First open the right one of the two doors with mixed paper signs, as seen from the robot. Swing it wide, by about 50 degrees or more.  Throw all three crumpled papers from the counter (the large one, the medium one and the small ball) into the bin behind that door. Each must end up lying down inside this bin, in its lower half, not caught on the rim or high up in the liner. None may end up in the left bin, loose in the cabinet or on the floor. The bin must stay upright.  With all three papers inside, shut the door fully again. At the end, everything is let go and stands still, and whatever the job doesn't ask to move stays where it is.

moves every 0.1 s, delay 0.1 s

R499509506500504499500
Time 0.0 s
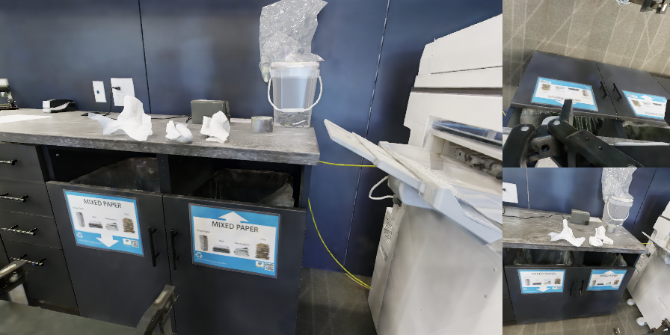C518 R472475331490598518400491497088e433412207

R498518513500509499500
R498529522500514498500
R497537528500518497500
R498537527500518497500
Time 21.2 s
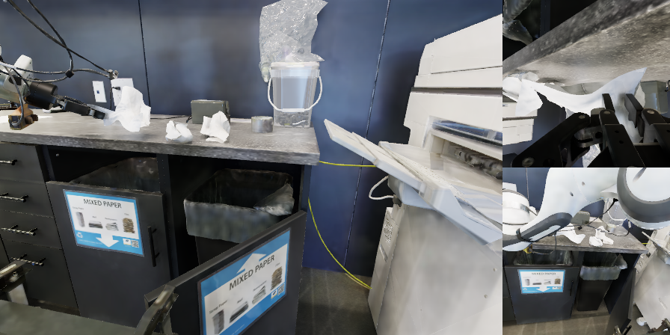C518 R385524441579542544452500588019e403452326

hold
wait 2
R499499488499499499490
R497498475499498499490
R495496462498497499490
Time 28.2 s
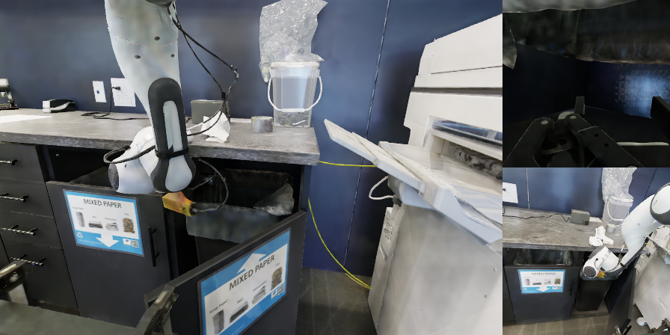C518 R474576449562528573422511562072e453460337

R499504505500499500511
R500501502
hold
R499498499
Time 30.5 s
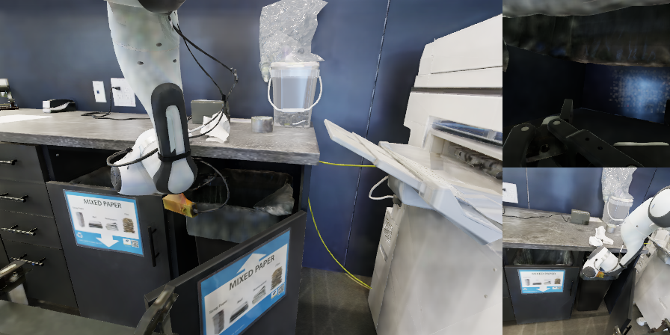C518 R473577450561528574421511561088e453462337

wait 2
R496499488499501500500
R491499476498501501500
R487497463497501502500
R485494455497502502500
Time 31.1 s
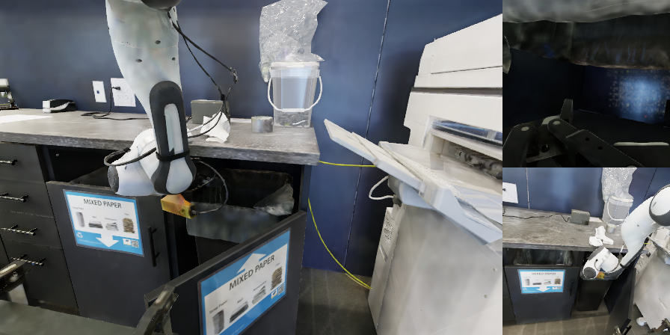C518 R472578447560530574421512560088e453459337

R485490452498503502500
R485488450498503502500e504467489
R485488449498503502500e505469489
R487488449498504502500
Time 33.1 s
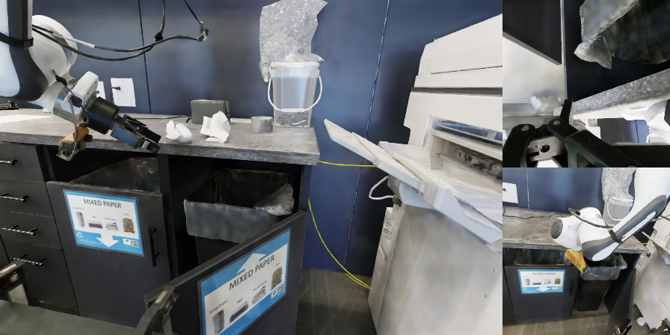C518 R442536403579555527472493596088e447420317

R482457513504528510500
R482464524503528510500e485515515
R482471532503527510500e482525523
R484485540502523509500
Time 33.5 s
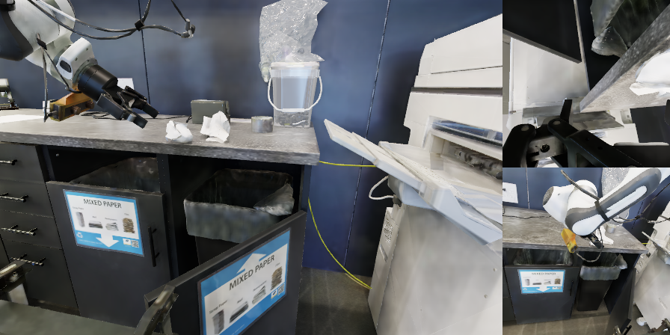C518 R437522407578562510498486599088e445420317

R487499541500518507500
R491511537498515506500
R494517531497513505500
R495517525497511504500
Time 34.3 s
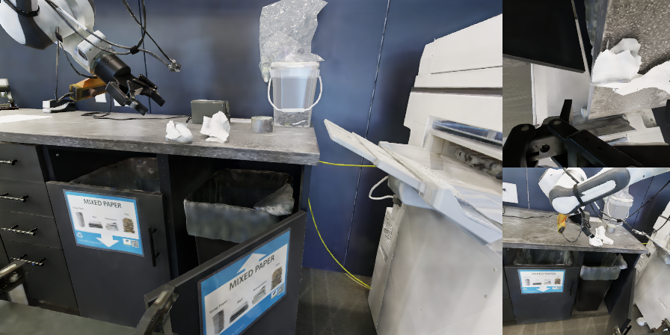C518 R434518424573568498519482597088e439432327

R497508512497506502500e482523512
R497508511497506502500
R496508510498505502500
R497508507497505501500
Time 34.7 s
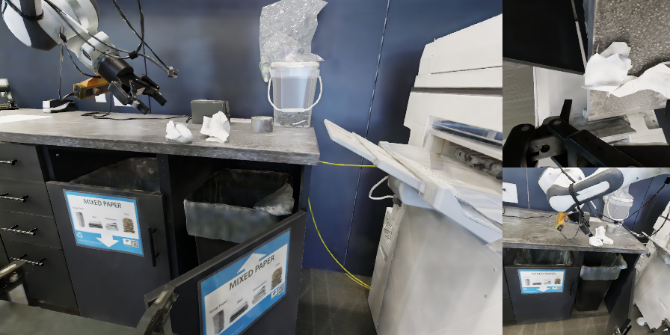C518 R434518427572569496521483596088e436435328

R498509503497504501500
R498509501497504501500
R498508499497504501500
R498507499497504500500
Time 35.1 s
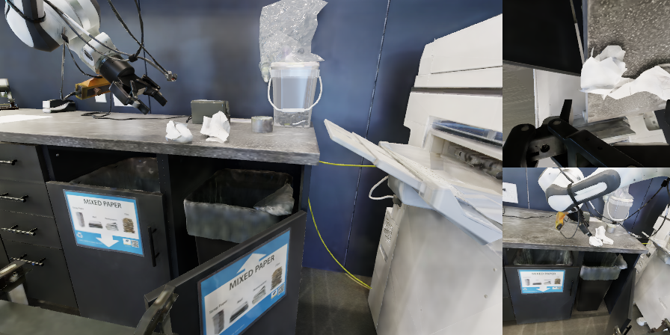C518 R433518428572569496522483596088e435437329

R498507499497504500500
R498506501498503500500
R499503502
R501500503
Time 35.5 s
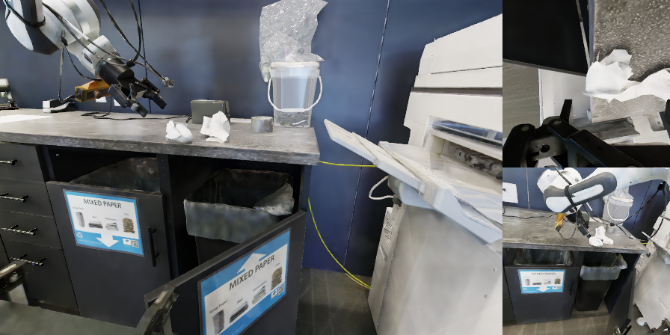C518 R433521428572569493524485596088e434439330

R502497502
R502497501
R501498500
hold
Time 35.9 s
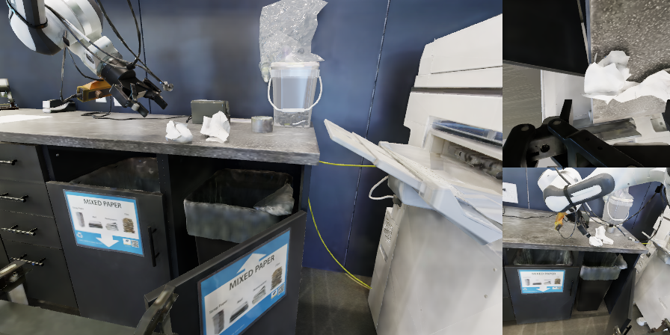C518 R433520428572569492525485596088e433441331

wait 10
R500498500
R500498500
R506504499
R512509498
R522519498
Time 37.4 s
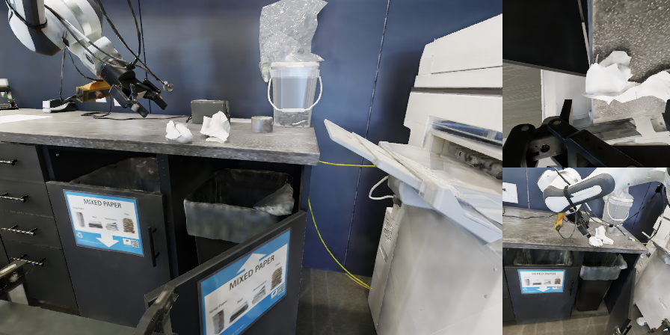C518 R433521428572569491525486596088e434441331

R529526499
R533530500
R532529500503500501500
R522521502503499500500
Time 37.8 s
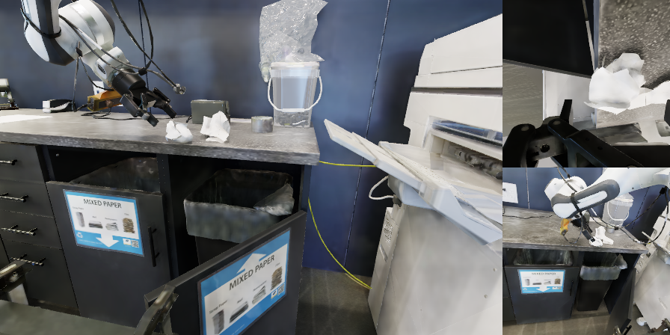C518 R441528426571569489526488596088e438441331

R516515503504499500500
R512512504504498499500
R507508504504498499460
R505505505504499500460
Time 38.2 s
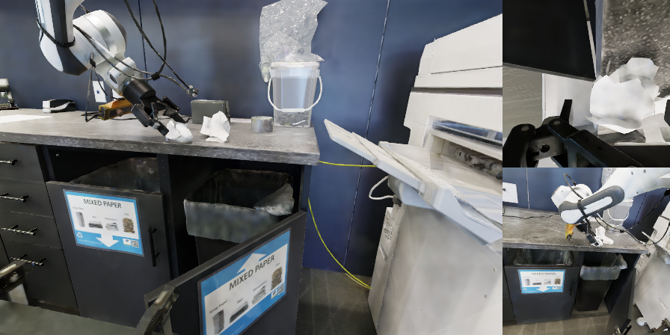C518 R447533425571569489526489596087e441441331

R502502506504499500460
R501501506504499500460e497495498
R500500506504499500460e496495498
R500501505503499500460
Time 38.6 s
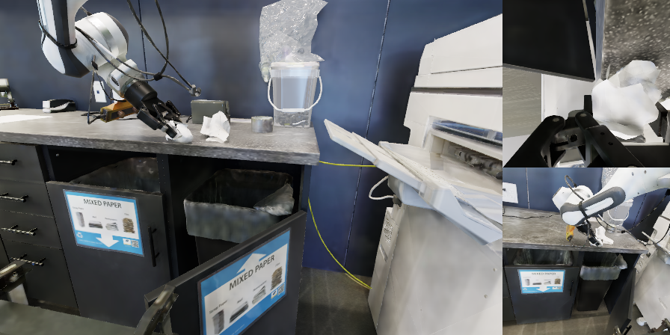C518 R448534425571569489526488596054e442441331

R498501503502500500460
R497501501501500501460
R497501501501500501460
hold
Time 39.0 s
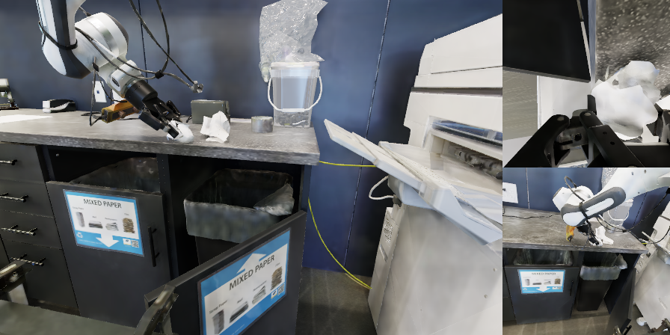C518 R448534426572569492525485596047e441440331

hold
hold
hold
R500493498
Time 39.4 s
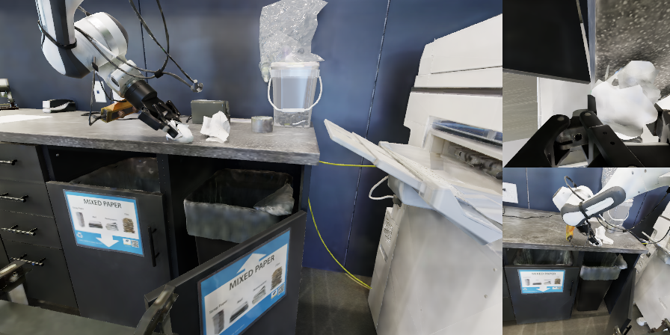C518 R448534426571570492525485596047e441439330

R499485495
R499480494
R499477492
R500482493
R502489493
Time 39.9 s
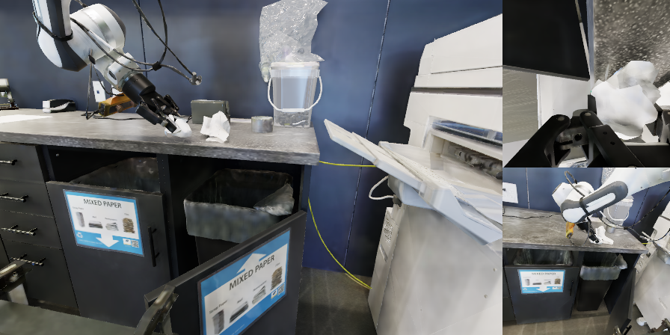C518 R447529426571570493525484595047e441436329

R503495494
R503499495
R503500496
R502500497
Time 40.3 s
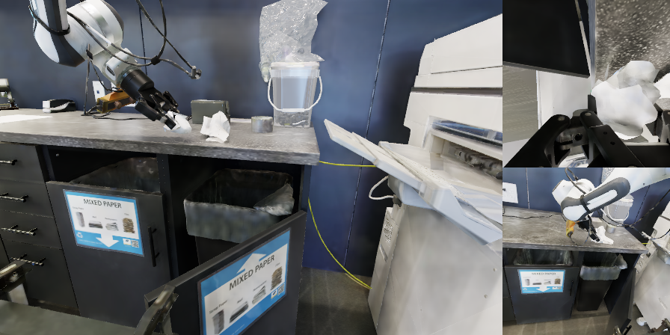C518 R447527425571570493525484595047e441434328

R501499498
R500498498
R500498499
hold
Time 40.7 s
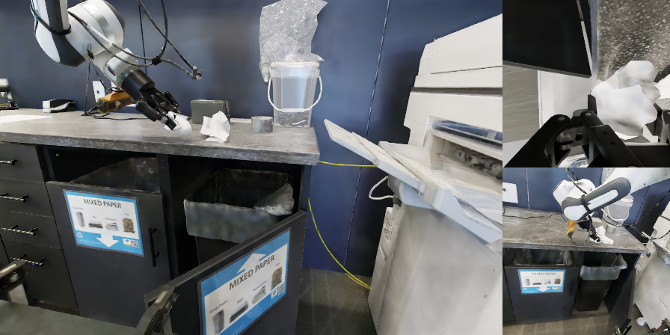C518 R447528425571570493525484595047e441434328

hold
hold
hold
hold
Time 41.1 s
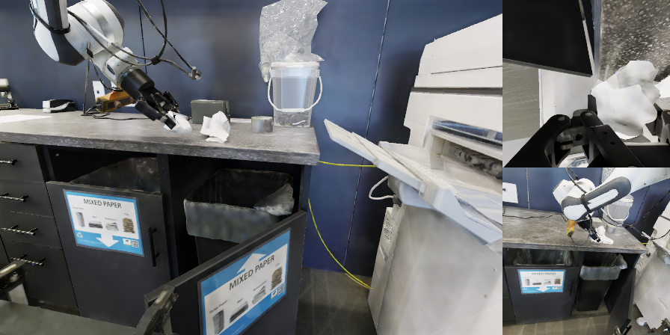C518 R447527424571570492525485596047e442434328

hold
R503500494500496498490
R506499486499492497490
R511497472498486494490
R515495462498481493490
R513495467500483495490
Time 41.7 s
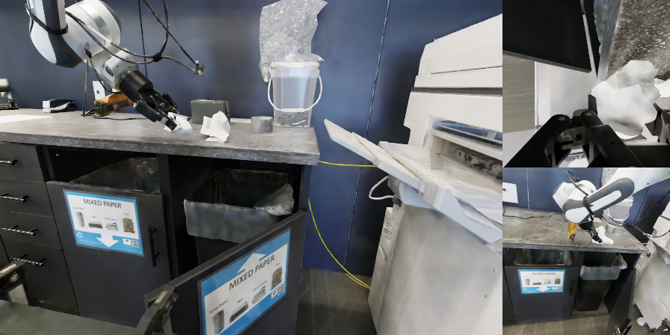C518 R449528421574567495518487597046e443431326

R514499464499480495490
R515503464499478494490
R516514467498475493490
R515523469498473492490
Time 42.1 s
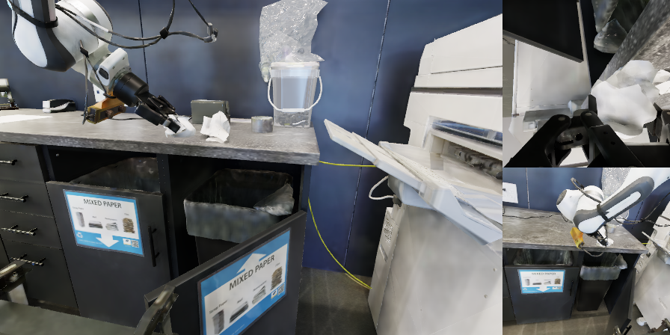C518 R453528412578562507499489599046e445422318

R513534476498473493490e497482481
R512541482498473493490e497490490
R508530488499482496490
R505532492500483497490
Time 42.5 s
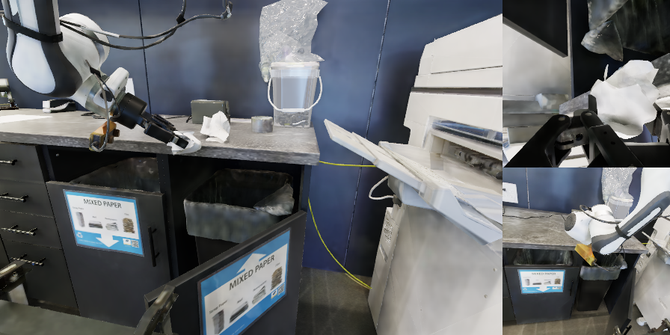C518 R457538406580555525473496596046e446418314

R502534498500482497490
R500531500501484498490
R501540498499483497490
R501545499499482497490
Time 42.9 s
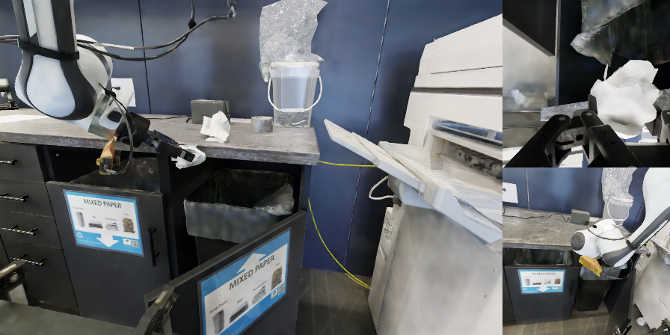C518 R460545405578551537458499591046e447419315

R500540499499485498490
R501545499499484498490
R501547500498482498490
R500540500499485499490
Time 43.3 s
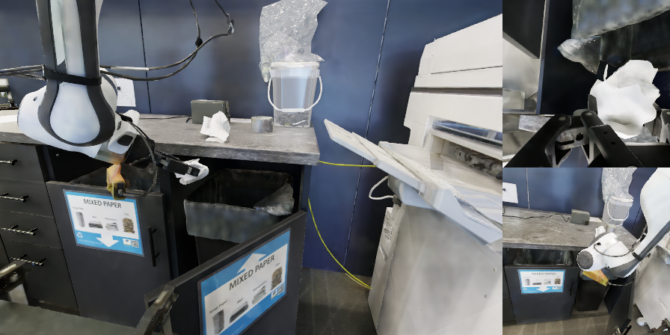C518 R462556405573547550441505581046e449424320

R502544502498484499490
R503546506499483498490
R502540507499485499490e514527516
R506538516500488499490e519531516
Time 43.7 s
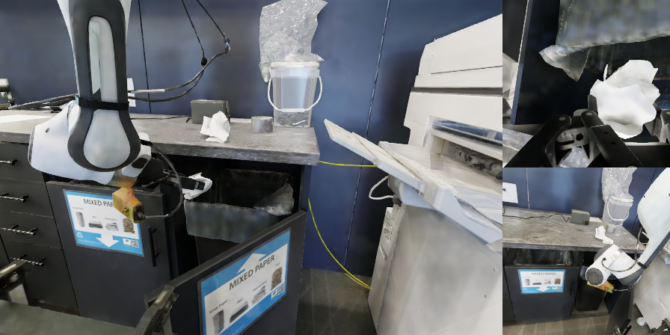C518 R463567406566544561429510569045e451430324

R510533527502490500490
R512528532503492500490
R514523538504494500490
R515519542505497501490e522534511
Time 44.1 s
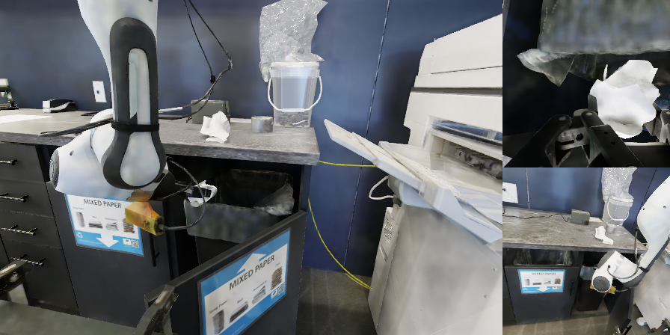C518 R467573412559542569422511561045e456437328

R514515545505498502490e523534510
R515514547505499503490
R516514547505499503490
R514515546504499503490
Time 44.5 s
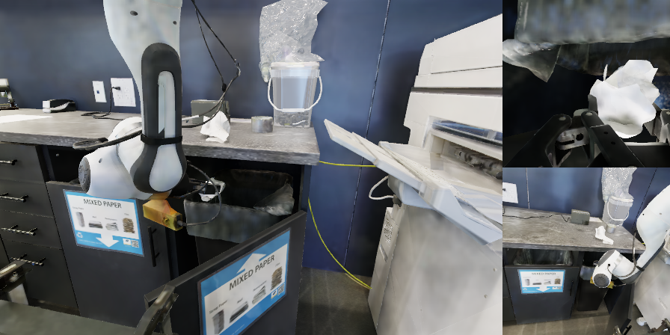C518 R472574425558536573420507560045e461444330

R511516545503499503490
R509517541503498503490e514535507
R508517536502498503490e513533506
R507517530501498503490
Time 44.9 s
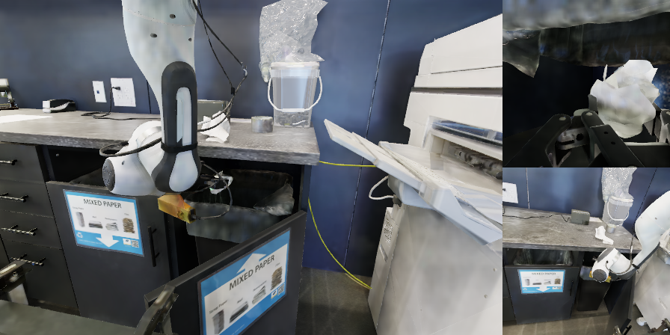C518 R476574436558532575420503560045e463450332

R506517524500499503490
R503515520500498503490
R501514517499498503490
R500514515499498502490
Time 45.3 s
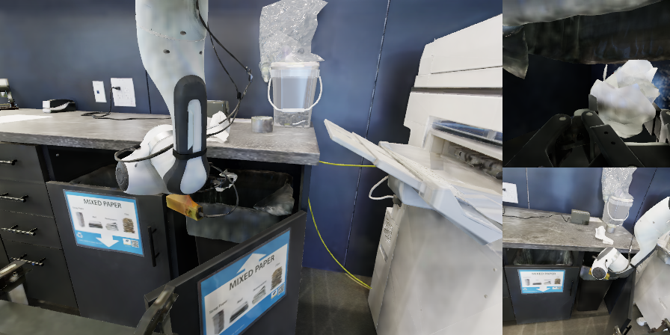C518 R479575444558530576420500561045e466457333

R500513513499498502490
R499513512499498502490
R498513512499498502490
R498513510498498502490
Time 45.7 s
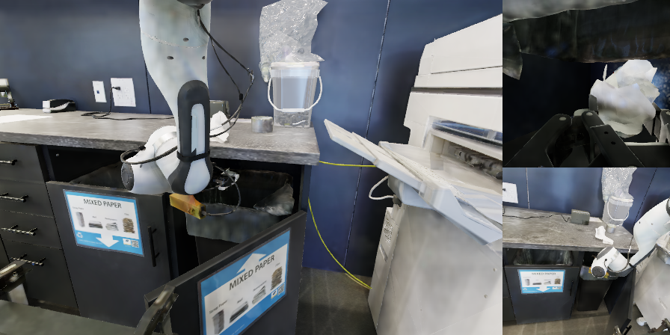C518 R480575447558529576421499561045e466459333

R497513508498497502540
R496512505498497502540
R495512503498497502540
R495512502498498502535
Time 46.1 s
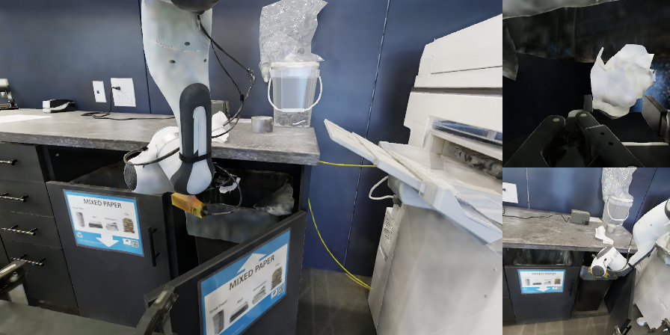C518 R481576449558529576421499561053e466460334

R495512502498498502525
R497509502498498502515
R498506501499499501505
R500503501
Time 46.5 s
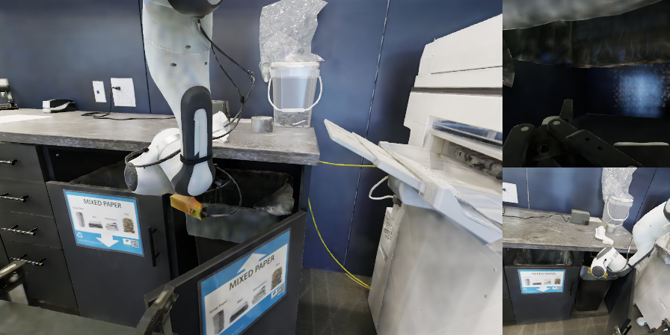C518 R480578449556531577420498559088e466462334

hold
hold
hold
hold
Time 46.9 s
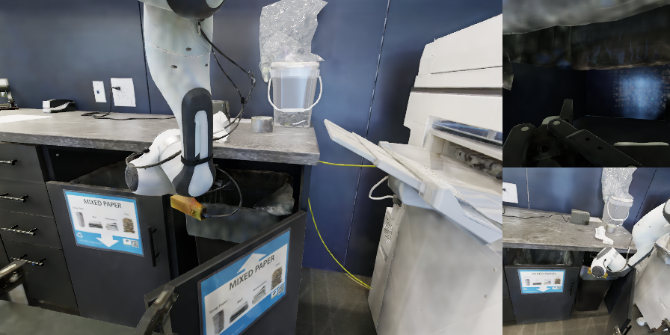C518 R480579450556531577419498559088e466462334

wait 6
R495498488498500500500
R491497477497500499500
R487496463495501499500
R485492453494502498500
R486487449495503497500
R486483446495503497500
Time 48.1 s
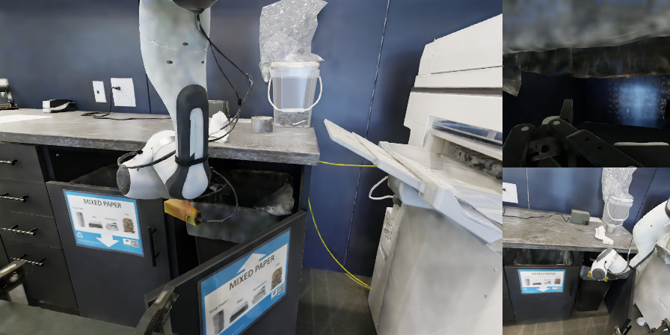C518 R476581442555535576419501558088e466459333

R486482444495504496500
R486481444495504496500e502464487
R486479444495504496500e503464486
R486477444494504497500
